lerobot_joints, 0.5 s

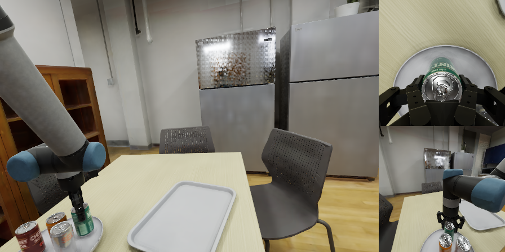R joints -166 -67 128 -151 -90 51, 409 241 91, 0 0 -100, -60 -80 0, 54. Camera -14 -339 507, 92 30 -23, 29 -95 -10
{"j1.pos": -165.7, "j2.pos": -67.0, "j3.pos": 128.2, "j4.pos": -151.1, "j5.pos": -90.2, "j6.pos": 50.9, "grip.pos": 63}

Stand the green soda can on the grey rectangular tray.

{"j1.pos": -168.7, "j2.pos": -74.5, "j3.pos": 126.8, "j4.pos": -142.4, "j5.pos": -90.1, "j6.pos": 47.9, "grip.pos": 16}
